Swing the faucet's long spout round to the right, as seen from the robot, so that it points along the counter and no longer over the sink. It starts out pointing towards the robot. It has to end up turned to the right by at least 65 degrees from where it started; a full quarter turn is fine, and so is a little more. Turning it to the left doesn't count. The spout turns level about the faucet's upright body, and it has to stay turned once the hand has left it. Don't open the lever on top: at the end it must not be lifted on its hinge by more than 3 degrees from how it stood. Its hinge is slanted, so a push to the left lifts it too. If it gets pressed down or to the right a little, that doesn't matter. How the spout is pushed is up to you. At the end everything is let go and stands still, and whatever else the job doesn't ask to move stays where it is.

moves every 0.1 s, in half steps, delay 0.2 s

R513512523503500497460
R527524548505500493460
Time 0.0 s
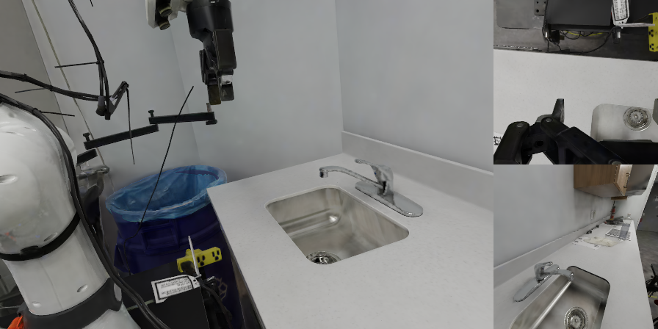C518 R485518385495598483466514593088e384449336

R524526548505502493460
R528534561505504493460
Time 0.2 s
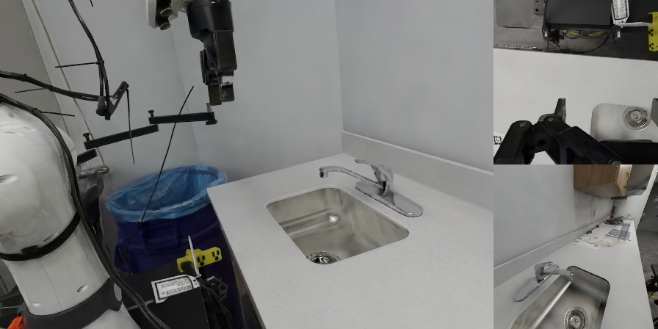C518 R486519386496599484466514593081e385449336

R535538571507504493460
R540540580509504492460
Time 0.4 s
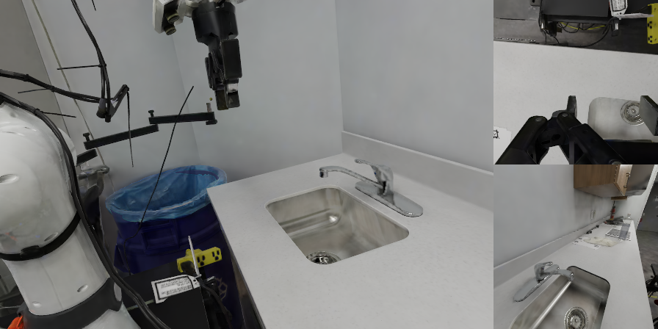C518 R488521389498599484465514593062e387448337

R542544586509504492460
R544544587509506492461
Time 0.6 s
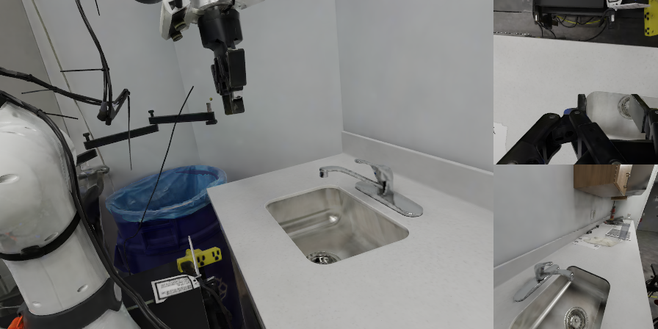C518 R491523394501599486465514593044e389446339

R544544587510506491471
R545542589510506491480
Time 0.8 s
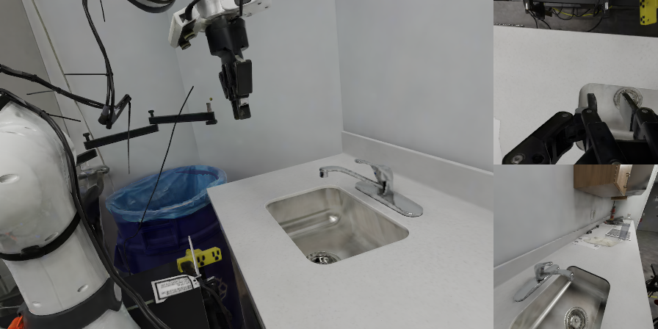C518 R494527399503599487466513593025e392445341

R548540589510506491489
R548538589509506492500
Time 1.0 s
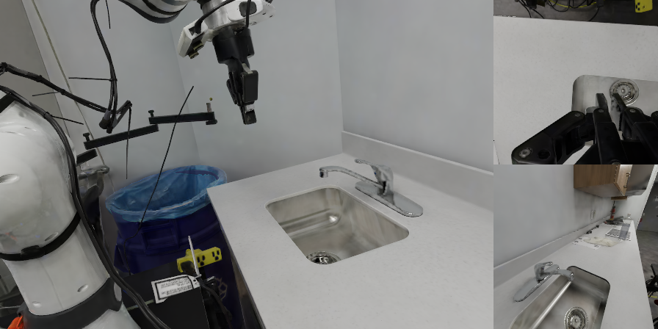C518 R497530405506599489467512593007e396444343

R551538589509506492500
R554538586509504492500
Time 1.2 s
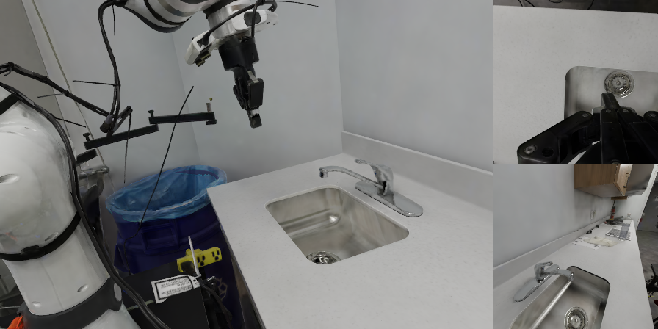C518 R499534411509599492467511594000e400442345

R558538582508504490500
R561540580506504489500
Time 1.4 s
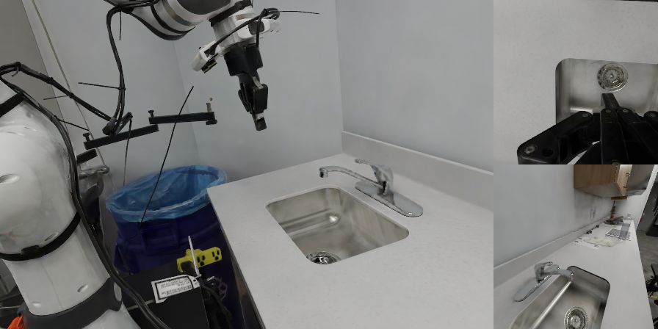C518 R502537417511599494468509594000e405441347

R562542578506506489500
R562542578506506489500
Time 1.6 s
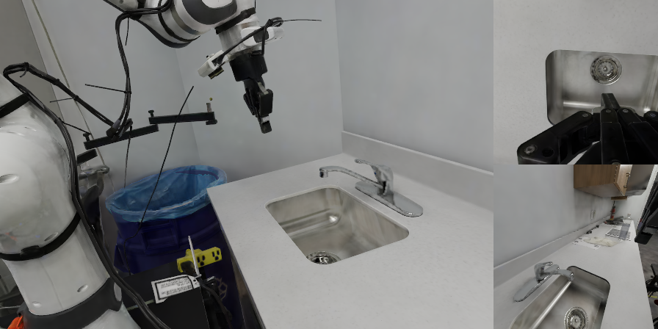C518 R505540423513599497468507594000e410441350

R564544580506504489500
R564544580508504490500
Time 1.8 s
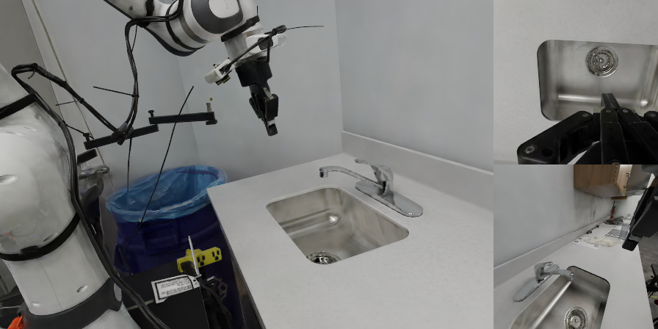C518 R509544429516599498469507595000e415440353

R562544581508504490500
R564546580508504490500
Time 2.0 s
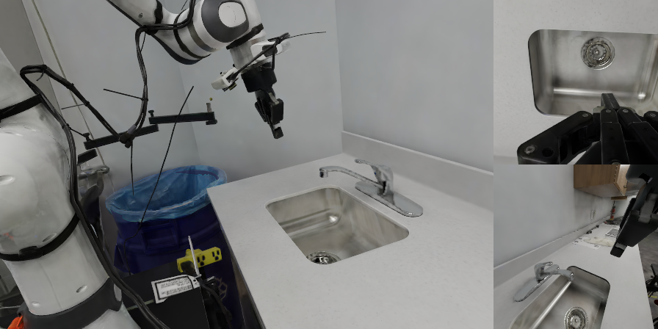C518 R512547434519598499469506595000e421440355

R565548581509506489500
R564550580510506491500
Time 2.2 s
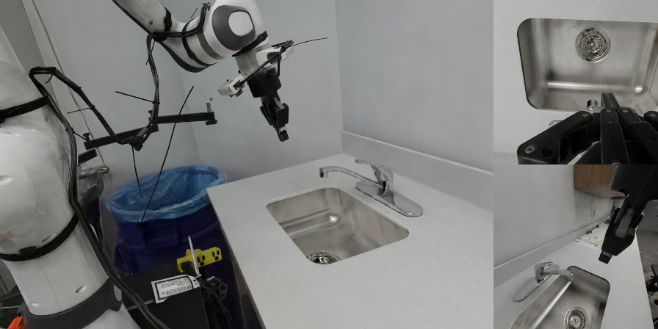C518 R516551439521598501469506595000e427441358

R565552578510504491500
R567554577510504491500
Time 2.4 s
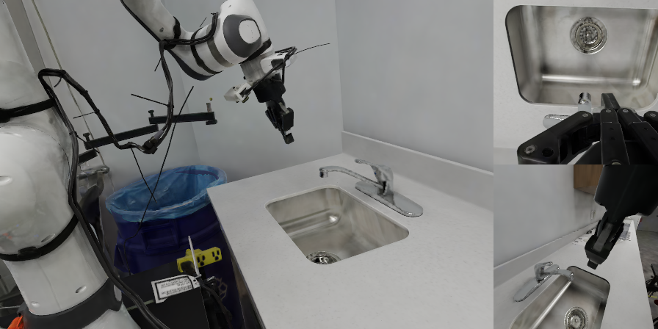C518 R519554444524597502470505595000e433442361

R565554576510504491500
R566560573509504492500
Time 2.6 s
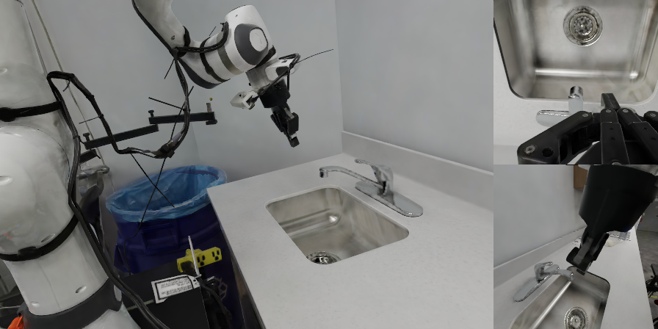C518 R523558449527596504471504595000e440444363

R566564570509504492500
R567566566509504492500
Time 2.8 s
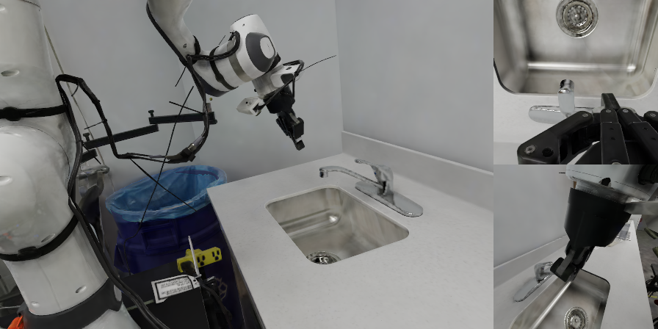C518 R527562453529595506471503596000e447446365

R568570555507504496500
R570574542506504497500
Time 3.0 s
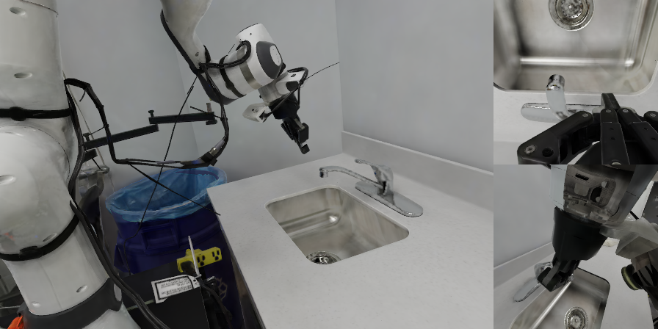C518 R531567457531595507471502596000e453450368

R558558531
R549552510
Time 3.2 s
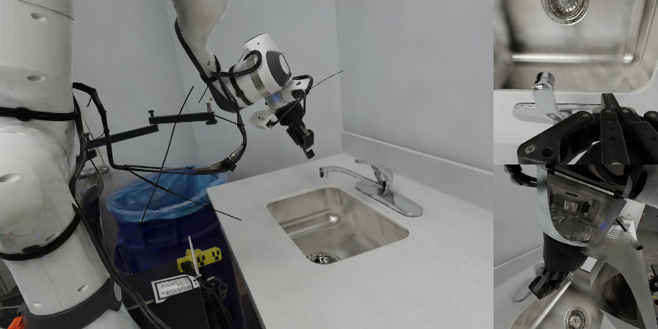C518 R535573460532594508472501596000e458453371

R539546492
R530530468
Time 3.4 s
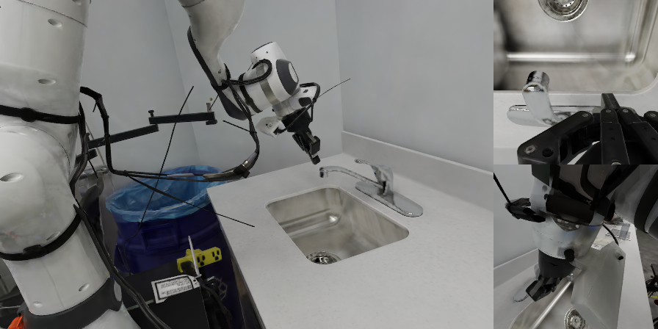C518 R538578462532594508472501596000e463457373

R523518447
R518506430
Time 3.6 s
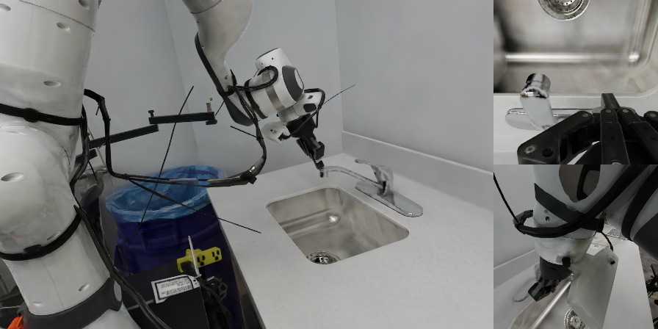C518 R541581461532594509472501596000e465458373

R513498416
R518492403
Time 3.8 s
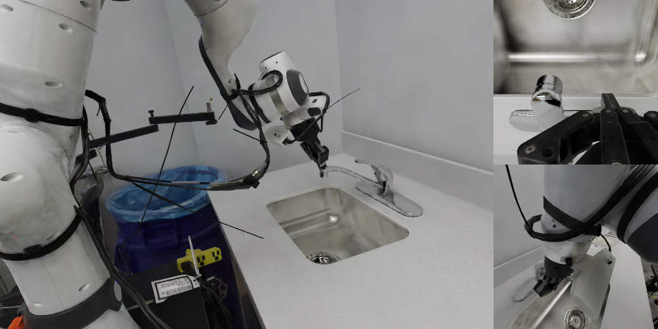C518 R543584458532594509473500596000e466459373

R521488392
R516488407
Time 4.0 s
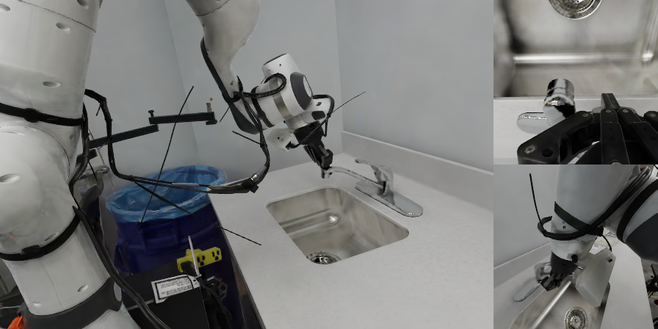C518 R544585453532594510474499597000e466458371

R522490408
R527490408
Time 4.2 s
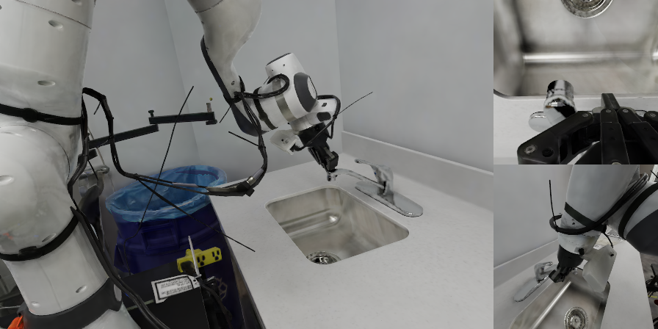C518 R547584447532594510474499597000e466457369

R530492408
R543494407
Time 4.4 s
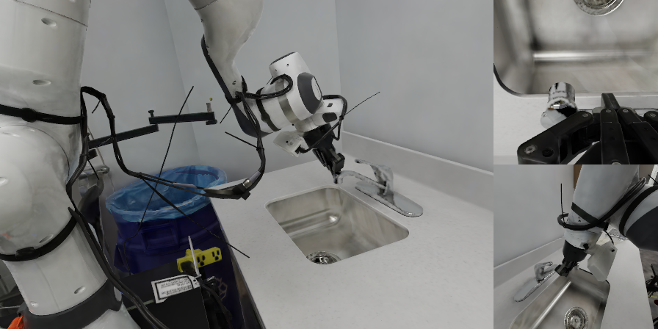C518 R549584442533594510474499597000e466456366

R550494409
R550494418
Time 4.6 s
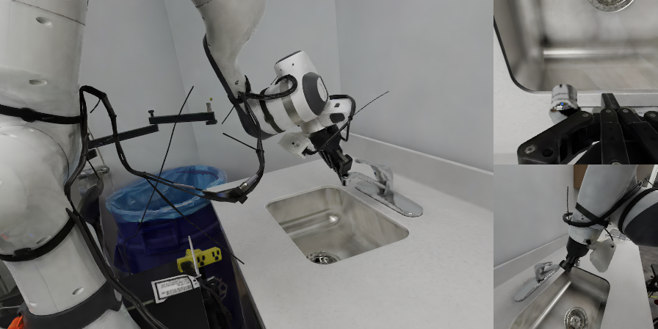C518 R552584436533594509474500596000e466456364

R560496427
R570496437
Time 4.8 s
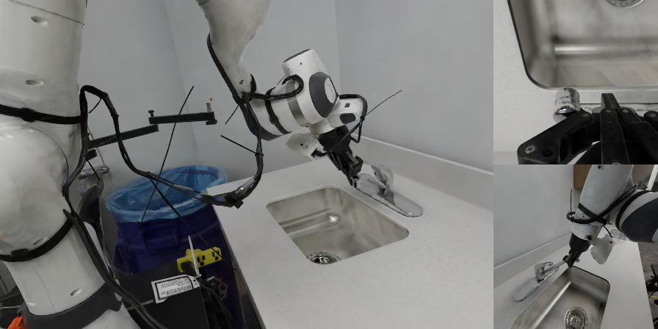C518 R556584430533594509474500596000e467456362

R575498446
R590498459
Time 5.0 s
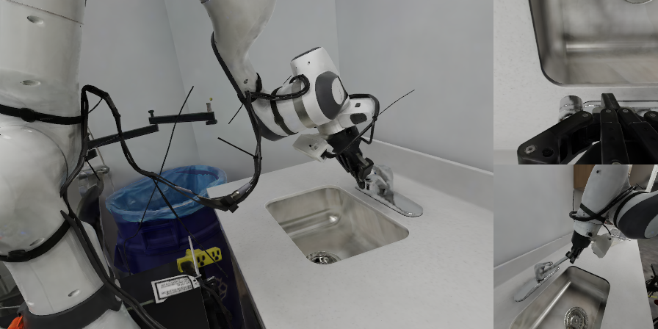C518 R560584424533594508474501597000e468456360

R598500468
R599500475
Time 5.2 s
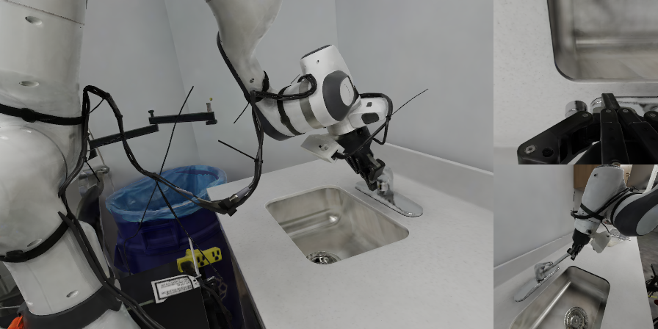C518 R565584420533594508474501597000e469457358

R604500484
R608500489
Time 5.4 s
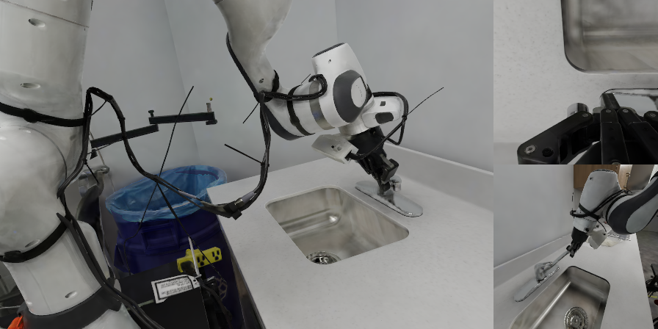C518 R571584417534594509474500596000e472459357

R584500494
R571500501
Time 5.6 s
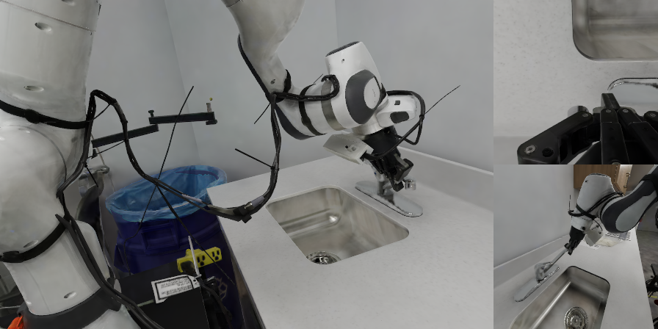C518 R577584416534594509473500596000e475461357

R559500503
R540488502
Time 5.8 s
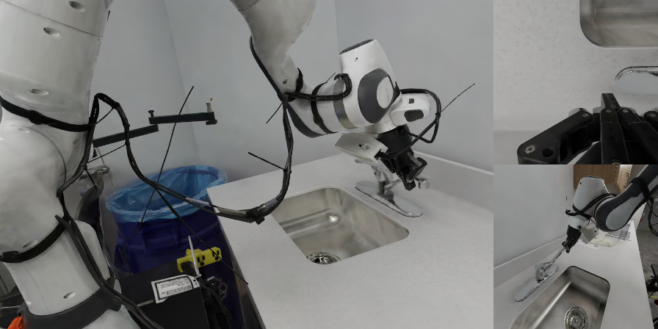C518 R583584415534593509473500596000e478464356

R521478500
R500448497500498503540
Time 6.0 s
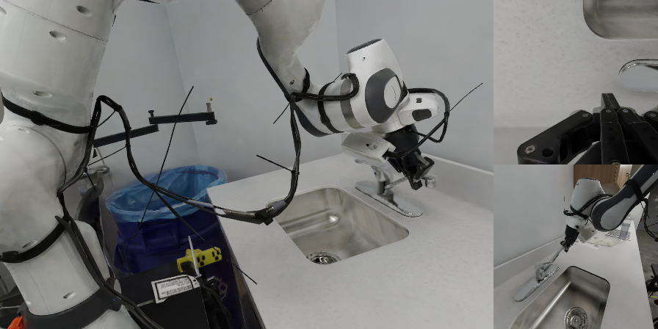C518 R586584415534594509474500596000e480466356

R486420494500498503540
R477386486497498503540
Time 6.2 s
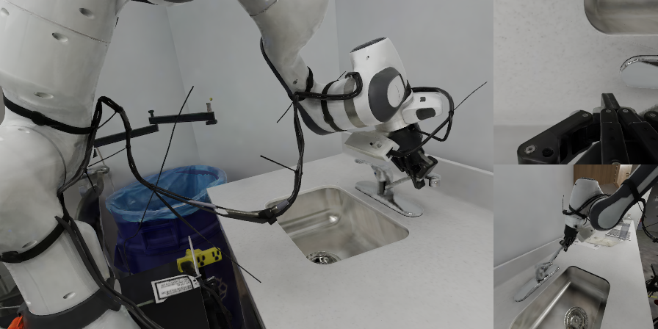C518 R588584415534594510473500596002e480466356

R467364478496498501540
R459364475496498501540
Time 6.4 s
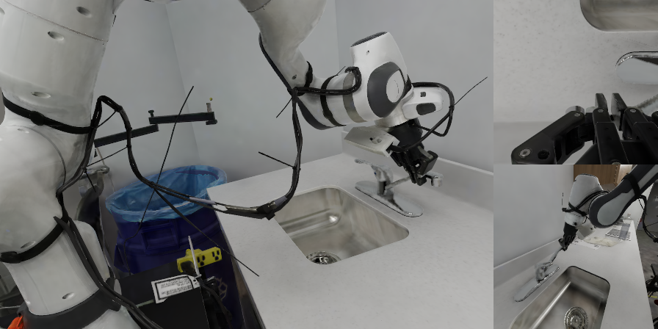C518 R588580416534594511473499596017e479465355

R450378472494500503540
R453422472494500505540
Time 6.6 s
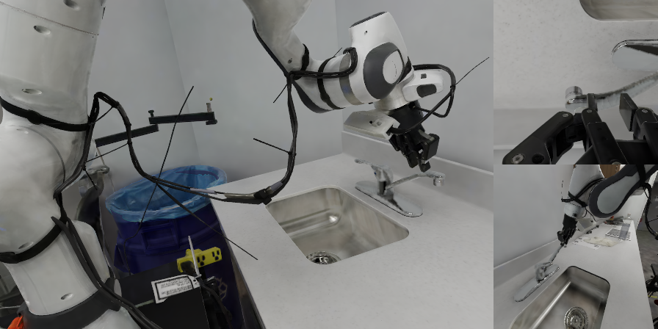C518 R588570417535593511473498596034e475461354

R462460475494498505540
R470488479497498506533
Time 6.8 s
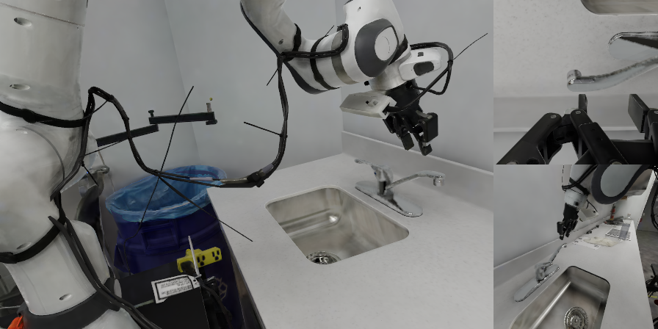C518 R586559416535593510473499596056e469456354

R475500482497498506524
R480500483497498506515
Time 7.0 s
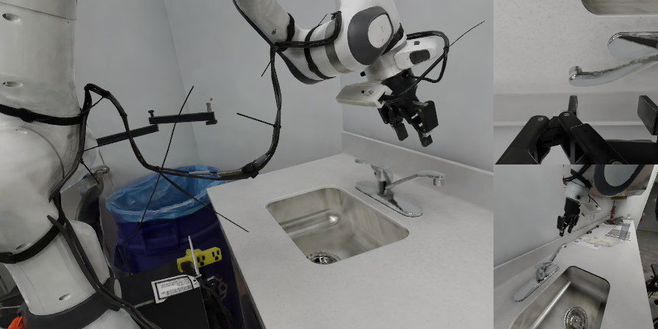C518 R585557415535593510473500596069e468455354

R482496486498500504507
R486492488
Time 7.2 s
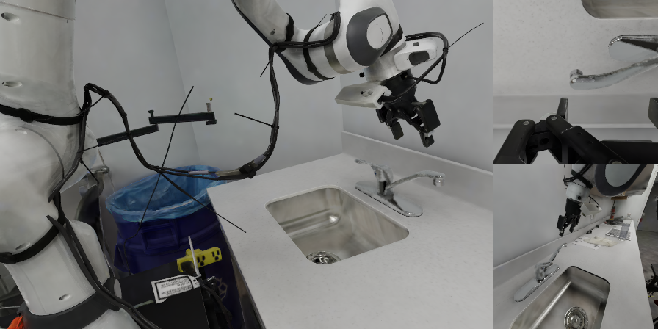C518 R584558415534593510473500596089e467455353

R489492491
R492492494
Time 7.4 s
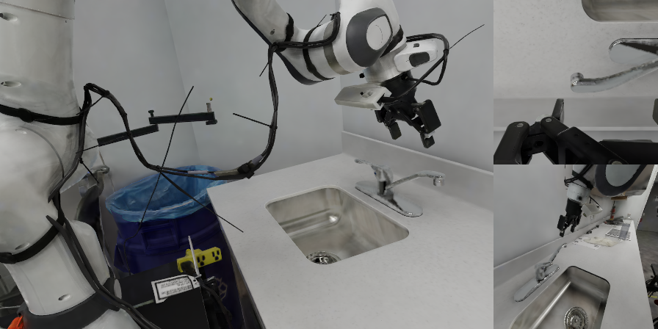C518 R583558414533594510473500596088e467454353

R494496497
hold
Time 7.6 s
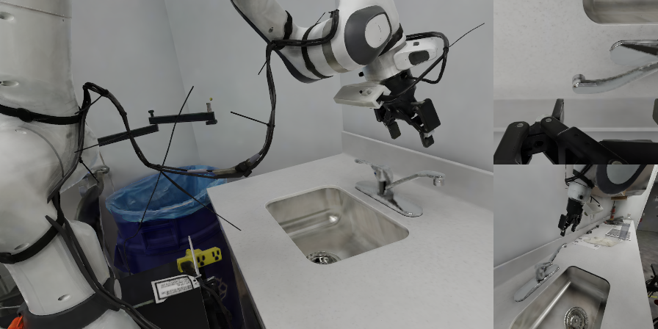C518 R582558413533594509473500596088e466454353

hold
R503502500
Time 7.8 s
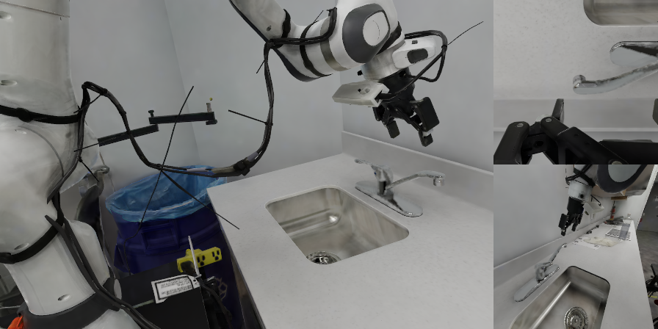C518 R582557413533594509473500596088e465453353

R504502502
R504502502
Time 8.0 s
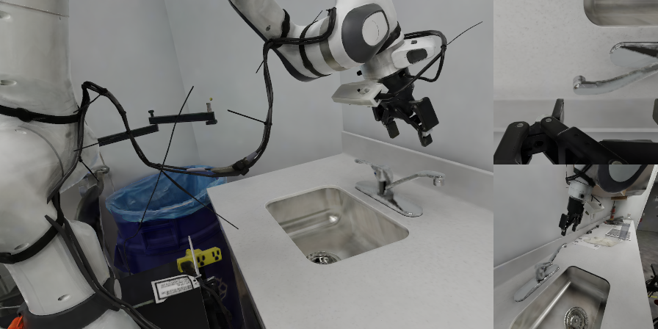C518 R581557413533594509473500596088e465453353

R504502502
R504502502
